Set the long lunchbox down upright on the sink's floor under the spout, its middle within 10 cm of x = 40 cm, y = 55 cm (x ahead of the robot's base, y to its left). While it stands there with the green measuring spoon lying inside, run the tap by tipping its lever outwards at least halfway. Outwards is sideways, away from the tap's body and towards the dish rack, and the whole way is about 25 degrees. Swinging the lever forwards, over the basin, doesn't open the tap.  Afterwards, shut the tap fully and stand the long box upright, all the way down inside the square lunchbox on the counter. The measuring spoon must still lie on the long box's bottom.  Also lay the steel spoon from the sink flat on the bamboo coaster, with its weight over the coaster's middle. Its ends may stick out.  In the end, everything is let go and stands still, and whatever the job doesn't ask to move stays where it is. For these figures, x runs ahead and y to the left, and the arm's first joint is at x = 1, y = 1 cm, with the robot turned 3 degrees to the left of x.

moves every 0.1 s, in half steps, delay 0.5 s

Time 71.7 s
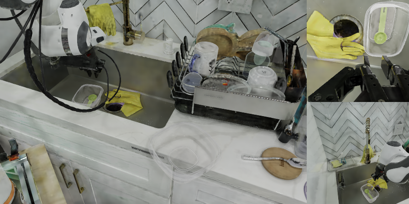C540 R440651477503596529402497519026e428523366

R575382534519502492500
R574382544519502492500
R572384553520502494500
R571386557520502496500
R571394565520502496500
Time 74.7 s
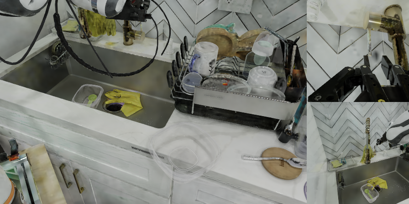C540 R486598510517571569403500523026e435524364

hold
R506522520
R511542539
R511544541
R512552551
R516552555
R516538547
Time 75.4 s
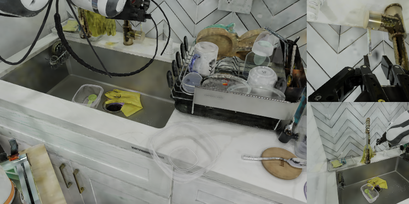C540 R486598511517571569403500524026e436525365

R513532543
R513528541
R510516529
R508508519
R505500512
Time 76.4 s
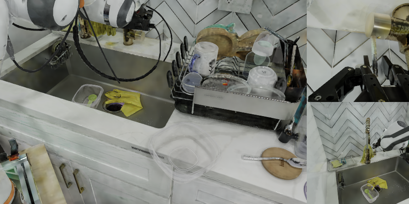C540 R489612523517571569403500523026e441535376

R521502490
R517500491
R519500490
R521498488
R525498488
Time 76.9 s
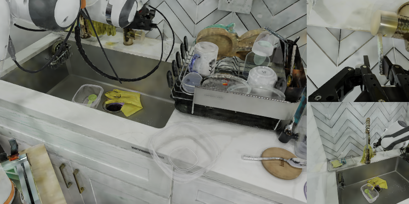C540 R491611522518570569403500525026e442535376

R521498488
R517496491
R512496493
R508496495
R508496495
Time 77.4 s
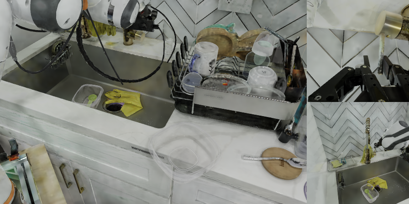C540 R493612521518570569403500525026e443536376

R506498496
R506500496
R504500496
hold
hold
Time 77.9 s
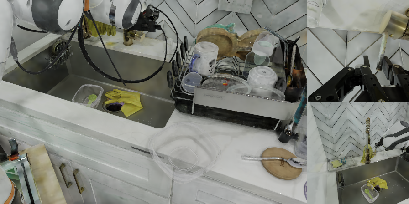C540 R495611521518570569403500525026e444536375

hold
hold
hold
hold
hold
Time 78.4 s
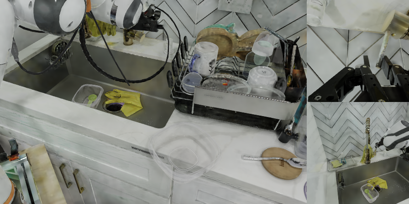C540 R496611520517570569403500524027e445536375

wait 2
R482500505
R471500510
R471500510
R469500512
R473500510
R471502508
R471502508
R468502506
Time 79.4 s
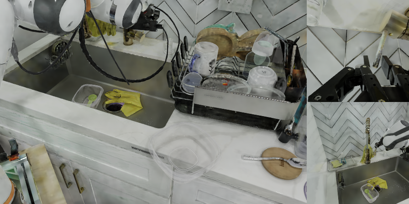C540 R494611521516571569403500523027e444536375

R470500506
R470500506
R470498506
R476498502
R482498499
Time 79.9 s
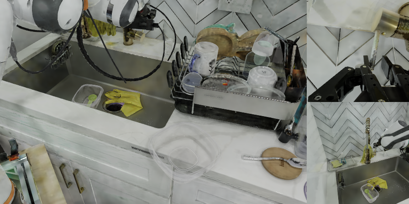C540 R491611523516571569402500522027e443536377

R488498497
R490498497
R490498497
R490498495
R492498495
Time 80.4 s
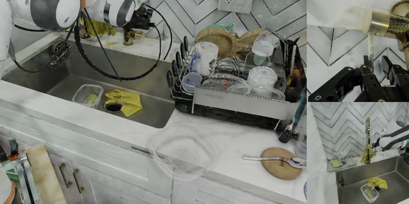C540 R487611525515571569402500522027e441536378

R492498495
R494498494
R494498494
R494498494
R496498496
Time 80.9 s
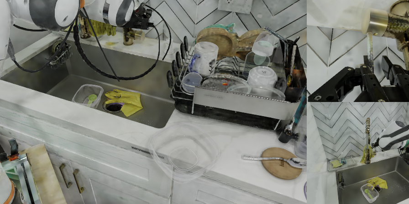C540 R487611525516571569403500523027e441536378

R496498498
hold
hold
R498498504
R498498504
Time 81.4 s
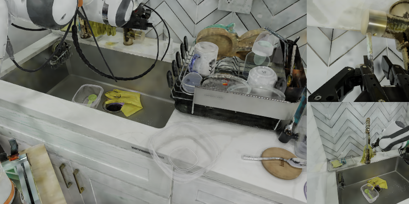C540 R487611524517571569403500524027e440535378

R498498504
R498498504
R498498504
R498498504
R498498504
R508498499
R516498497
R512482479
R507466463
R501440434
R495420408
R482440393492498501505
R469472384488496503505
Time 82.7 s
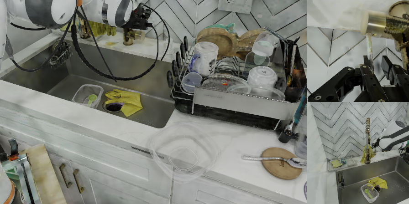C540 R486611524517571569403500524027e440534377

R467502388484496503500
R466538398482496505500
R467560410480498506500
R468572420480496506500
R483552441486498505500
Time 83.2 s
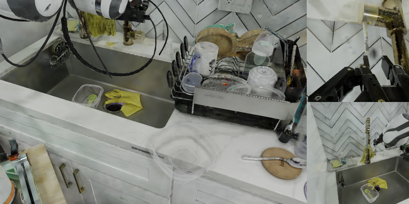C540 R483599516516569570403498523029e437527368

R484550445486498505500
R484550445486498505500
R475558440485496507500
R486542451488498505500
R484544449488498505507
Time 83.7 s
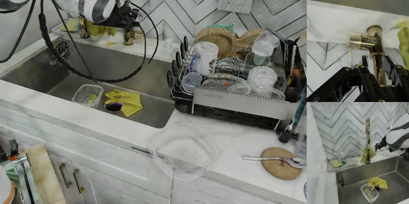C540 R473606503511576564402497521031e430520360

R482546447486498505507
R474556444485496507506
R485540455488498505500
R483540455488498505500
R480544453488496507500
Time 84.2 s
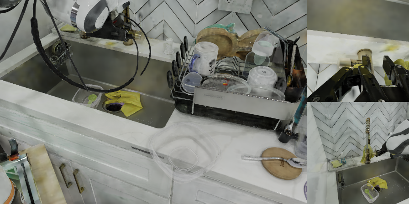C540 R465616495507581559402495519032e429519359

R472554448487496507500
R483538459488498505500
R483542459488498505500
R479548462488498507500
R471560458485496509500
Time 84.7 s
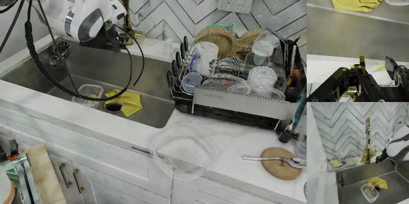C540 R458627488503585553402493518039e428519359

R480544471488498507500
R480552477488498507506
R481562481489498509506
R476576478485498511505
R487560485489500509500
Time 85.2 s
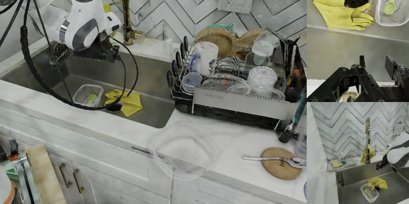C540 R451637481499589546402491516039e427519359

R492564495488500507500
R496562500488500507500
R496562504488500507500
R499558508490500507500
R507542513492500507500
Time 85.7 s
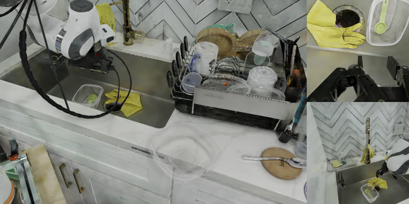C540 R444647475494592539402488514045e428520361

R514536521494500504500
R516532523494500504500
R516530523494500504500
R516528523494502504500
R516528521494502504500
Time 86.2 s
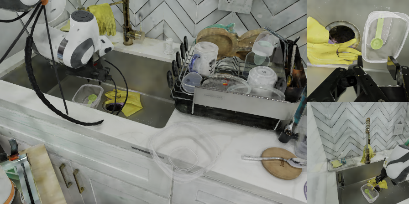C540 R439658472491594533402486513045e431523366

R518528521494502504500
R516528521494500504500
R517524519
R517518517
R519514515
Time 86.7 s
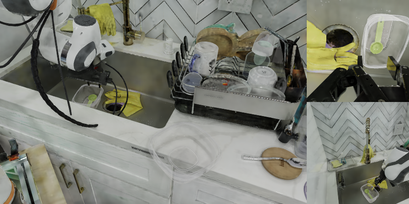C540 R438662473489595530402484513045e434526369

R519510515
R519510513
R519508513
R517508511
R511506509
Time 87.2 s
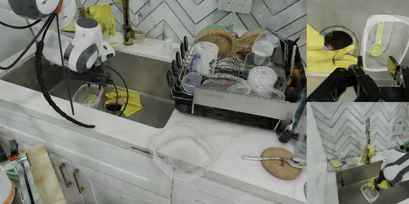C540 R438665474487595529402483512045e435528371

R504506506
hold
hold
hold
R500496498
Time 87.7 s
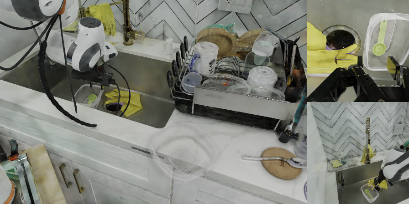C540 R440666475487595528402483513045e436529372

R502496498
R502496498
R502496496
R502496496
R502496496
R502496496
R498520504
R497544510
R493564517
R488576525502504500500
R488574531
R488566533
R492554531
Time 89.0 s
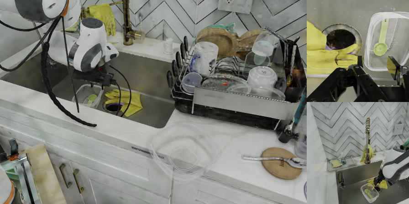C540 R441667476487595527402483513045e437531374

R496546528
R498538526
R498530522
R496528520
R495528518
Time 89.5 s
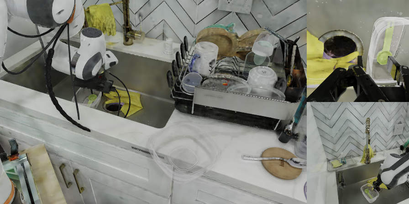C540 R439677477488596526402484513045e438536380

R493530519
R495532518
R495528516
R497522516
R497518514
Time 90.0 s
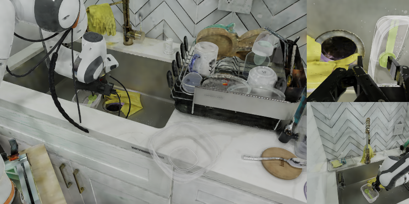C540 R439682479488596526402484513045e439540383

R497514512
R497514512504502500460
R497514512504502500460
R497512510502502502460
R496510506502502502467
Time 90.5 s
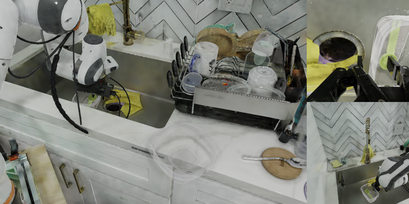C540 R439684480487596526402484513045e439541385

R500504504502500500476
R500500502500500500485
R500500498500500500488
R500500498500500500488
R500500498500500500488
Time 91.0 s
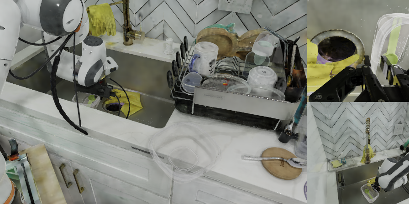C540 R438686481488595528402483514019e439543386

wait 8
R500466496
R500432496
R508390477
R515356457
R522340426
R518376424494500500490
R517382410494498498490
R512384401494500500490
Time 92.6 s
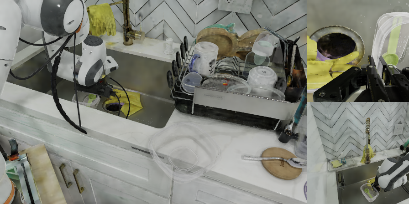C540 R438683483488595530402483514011e439541384

R514372391494504500490
R519364378494508498490
R512398399494506496490
R512400393494506494490
R509398387496510496490
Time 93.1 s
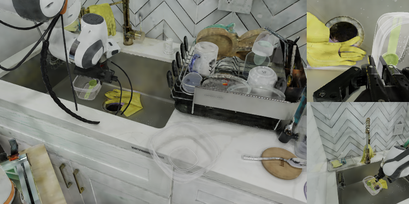C540 R443661478488594531403482516011e435528370

R515386377496514496490
R526380366498518496490
R518410392498514494490
R519414388500514494490
R518432394500512496490
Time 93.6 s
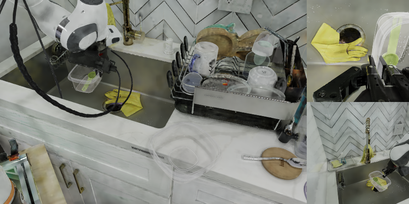C540 R447642464488595530404481522011e420516354

R524438394500512498490
R526442400502512500490
R514456423502508500490
R516462427504508500490
R520466424502510500490
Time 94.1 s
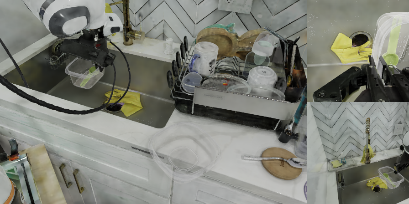C540 R453625447493595529407483533011e398512340

R530466415502510502490
R523472428502508502490
R526474426502506500490
R528478424502508500490
R536478415502508500490
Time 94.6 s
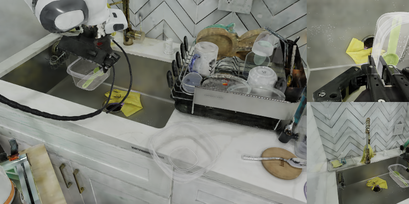C540 R461617433497596529411484542011e387513331

R527482430
R529482428500504498490
R532484423498506498490
R540484415498508498490
R529486430
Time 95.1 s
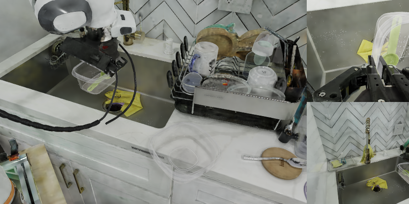C540 R468613421498595531415483549011e382514328

R531486429498504498490
R533486427498506498490
R538484419498506498490
R527486432
R529484432500504500490
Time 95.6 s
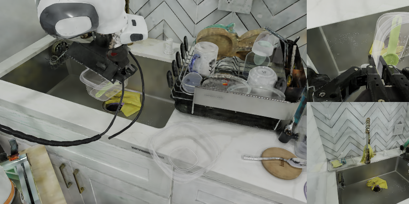C540 R478611408501595531419482556011e380515327

R533484431500506500490
R540482423500508500490
R529482440
R533482439500504500490
R539482439498504500490
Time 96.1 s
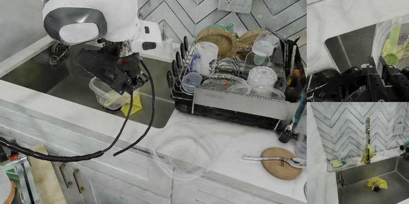C540 R487609396503595531423483561011e380515327

R549482432498506500490
R540484447
R544486446500502504490
R550488444500504504490
R557488435500506504490
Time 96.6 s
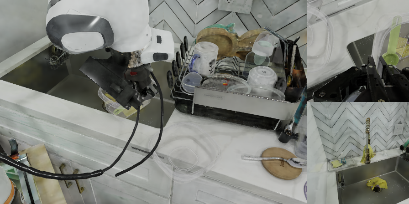C540 R494608384507595531428483567011e381515327

R546490448
R548490448500502504490
R552490446498504504490
R561490437498506502490
R550490450
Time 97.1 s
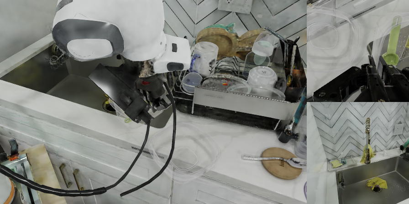C540 R503607372510595530433484573011e384514328

R550494452500502502490
R551494456500502502490
R551494458500502502490
R547494462
R536494473500498502490
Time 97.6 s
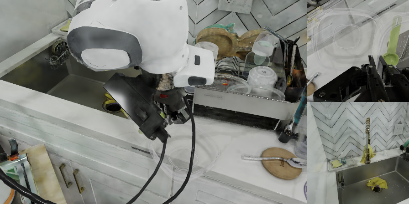C540 R513606361512595529439484578011e391512329

R531496480500498502490
R525494482
R523494482500498500490
R521492484
R519492485
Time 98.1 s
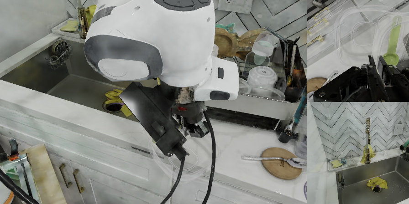C540 R522606353513595528444483581011e398511330

R519494485
R519494485500496500490
R517494489
R513494493
R508492495
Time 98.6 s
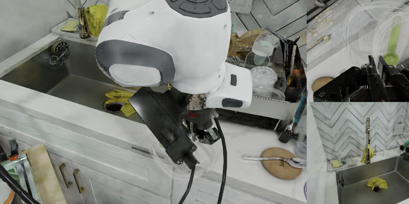C540 R526607350513595528446483582011e402511330

R506492498
R504492498
R502494498
R498496500
R498498502
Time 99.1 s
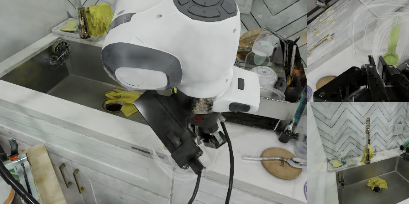C540 R528607348513595528447483583011e404511330

R498498504
R498500504
hold
hold
hold
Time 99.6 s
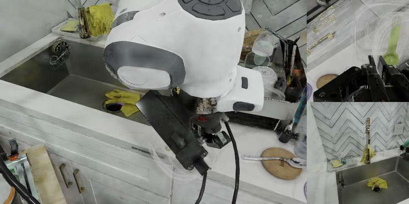C540 R529606347513595528445483582011e405511330

hold
R503528512
R508552523
R510556523
R510564521
R507562517
R505556514502502496490
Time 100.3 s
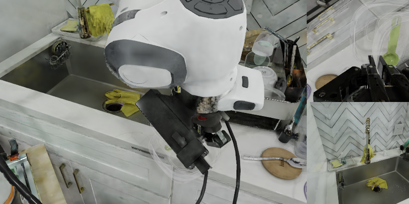C540 R529606347512595528444483581011e406511330

R503540512504502496490
R501532512504502494490
R501528510504502494490
R499528510502502494490
R499526510502502494490
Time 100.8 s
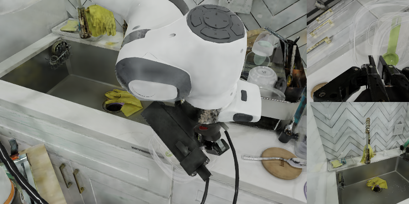C540 R530616349510596527444483581011e411511331

R499522510502502494490
R501522510504502494490
R501522510504502494490
R499524508504502494490
R499518508
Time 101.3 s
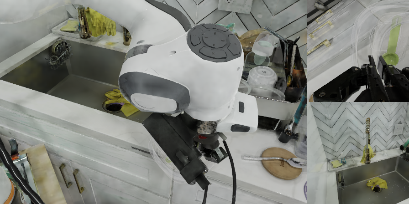C540 R530621349510596527444483581011e414511331

R499514508
R499508508
R499506508
R499506508
R499506508502502496514
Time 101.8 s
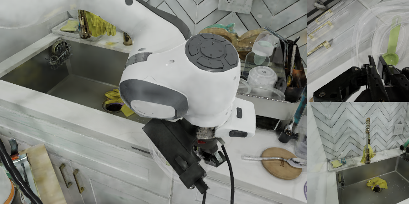C540 R530625350510596527444483581011e416511331

R496506506502502498513
R494506502500502498512
R496502500500502498505
hold
R498494498
R500492498
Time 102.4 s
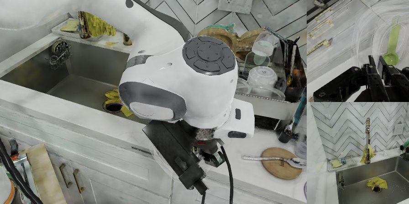C540 R531625351512595528444483581015e416511331

R498492500
R498494500
R498496502
hold
hold
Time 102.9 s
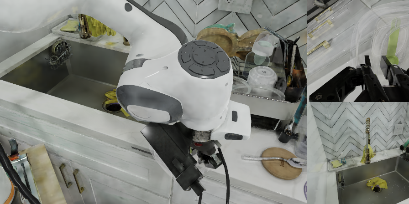C540 R530627351513595528445483582023e416511331

hold
hold
hold
hold
R500488498
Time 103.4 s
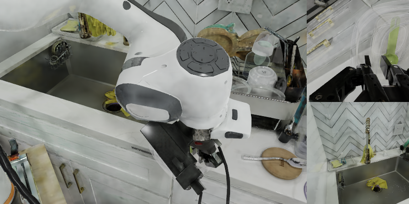C540 R530626351513595528445484582023e415511331

R500478496
R500466494
R499460492
R503448488
R505440484
R503420466498500504510
R498402446496500504510
R492394426494500504524
R487394413494500502516
R484408417494502502525
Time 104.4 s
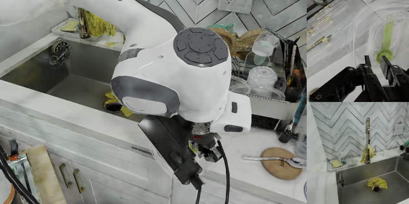C540 R530620351514595529445483581023e411511330

R484422423494500502517
R490452445492498503508
R497476464492498505500
R502494476492496505500
R504502480492498505500
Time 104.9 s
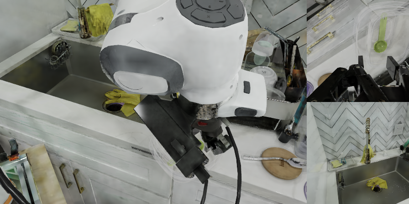C540 R528603343514594531445481581047e404511329

R506504479492498505500
R506502479492498503500
R509502481494498502500
R509502487
R508502493
